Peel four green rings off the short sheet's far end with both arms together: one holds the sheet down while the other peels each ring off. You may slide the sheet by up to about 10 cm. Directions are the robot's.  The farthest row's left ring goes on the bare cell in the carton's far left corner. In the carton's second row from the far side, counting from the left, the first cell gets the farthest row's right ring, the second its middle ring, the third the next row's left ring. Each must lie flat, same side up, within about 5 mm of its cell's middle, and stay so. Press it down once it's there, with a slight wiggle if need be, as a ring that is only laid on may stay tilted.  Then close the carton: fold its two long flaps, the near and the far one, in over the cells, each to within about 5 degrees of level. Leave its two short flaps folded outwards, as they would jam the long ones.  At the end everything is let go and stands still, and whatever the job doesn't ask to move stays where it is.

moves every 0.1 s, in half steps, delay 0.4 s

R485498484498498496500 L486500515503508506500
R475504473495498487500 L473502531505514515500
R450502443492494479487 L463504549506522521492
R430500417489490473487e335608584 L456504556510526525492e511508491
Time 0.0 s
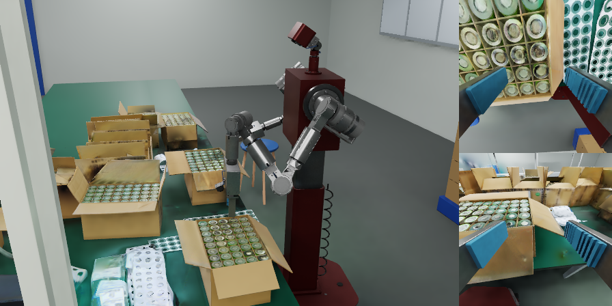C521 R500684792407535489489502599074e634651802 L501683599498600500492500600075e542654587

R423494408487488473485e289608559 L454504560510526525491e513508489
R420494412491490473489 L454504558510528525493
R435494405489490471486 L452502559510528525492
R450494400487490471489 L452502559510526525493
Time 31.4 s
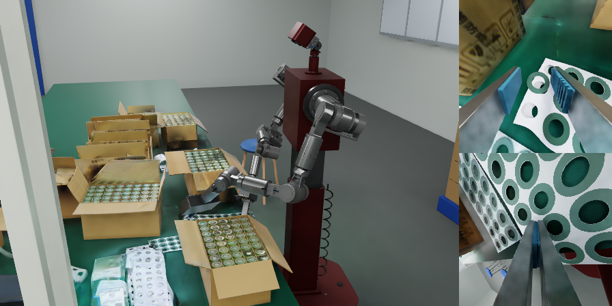C521 R514730667478585453529552580000e541665767 L454723662450570550579513560038e551666597

hold
hold
L502504498
L504508498
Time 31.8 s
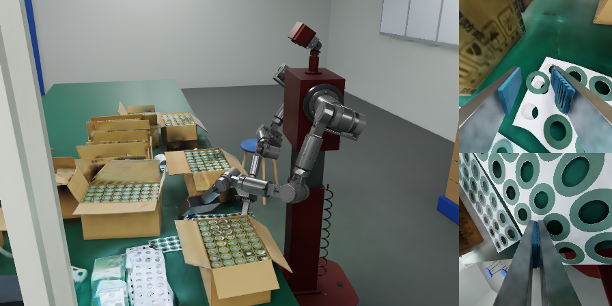C521 R514730667478585453529552580000e541665767 L453724662449570550579515560038e551666598

L504506500
hold
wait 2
L500502498500500500487
L500502500500500500487
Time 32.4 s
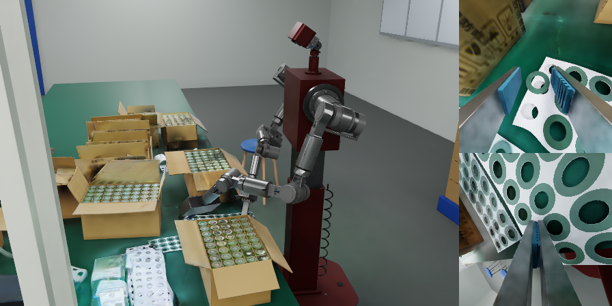C521 R514730667478585453529552580000e541665767 L453725662449570550579515560038e552667598

L500500500500500502494
hold
hold
hold
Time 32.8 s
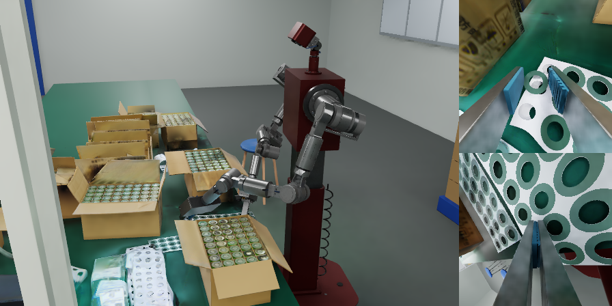C521 R514730667478585453529552580000e541665767 L454725663449570550579514560030e552667598

L500500500500500500506
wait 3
L502488502
L502476502
L504470502
L506464505
L504480502
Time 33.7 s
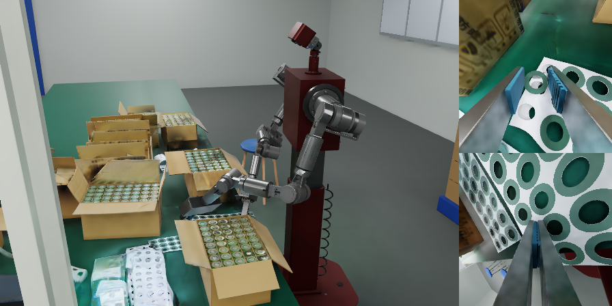C521 R514730667478585453529552580000e541665767 L454725663449570550579515560029e552667598

L502496500
hold
hold
hold
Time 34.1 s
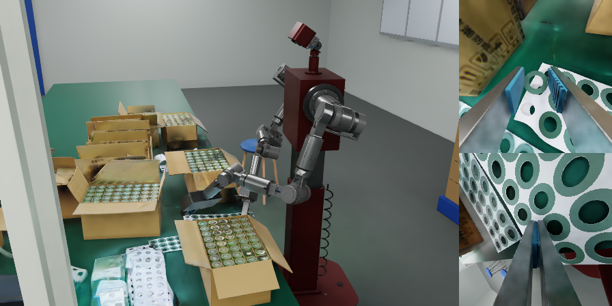C521 R514730667478585453529552580000e541665767 L455719664449570550579515560029e552667597

L502480498500500498500
L506460499502500496500
L510430497507500495500
L513410495507500491500
L512406497507502491500
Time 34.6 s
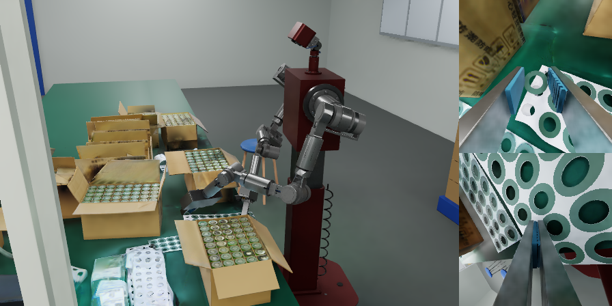C521 R514730667478585453529552580000e541665767 L456718663449570550579515560029e552666597

L514408501507502493500
L514420518507500493500
L515432534507500493500
L513450548504502496500
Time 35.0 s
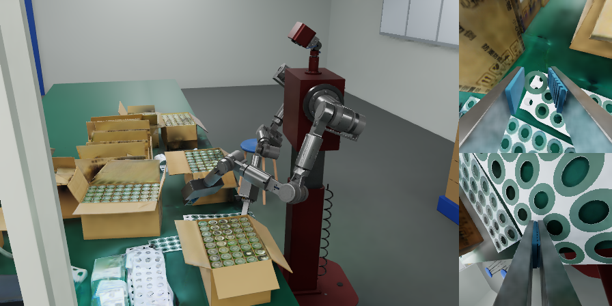C521 R514730667478585453529552580000e541665767 L458704663454571553580507560029e549663593

L510462555
L513474570502500500500
L514482580
L513490590
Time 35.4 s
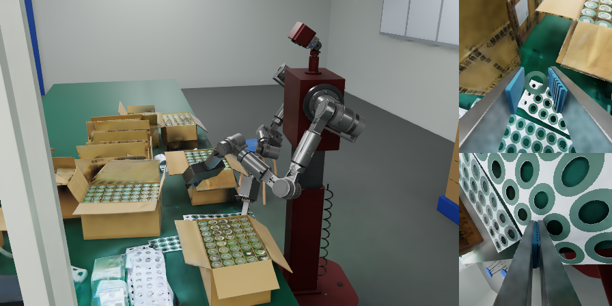C521 R514730667478585453529552581000e541665767 L461688667457571556580500560029e544659593

L512494596502502500500
L514496600
L514496600502500500500
L514496600
